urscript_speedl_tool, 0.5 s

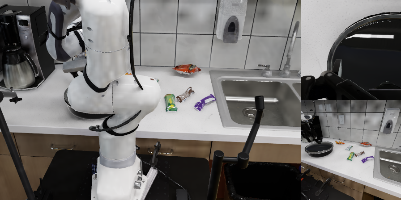R -217 610 1101, 22 97 14, -98 21 6, 87. Camera 950, 0 52 85, 100 -1 0

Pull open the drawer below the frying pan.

speedl(in_tool([0.173, 0.167, 0.069, 0.11, -0.26, -0.69]), a=5)
rq_move(0)
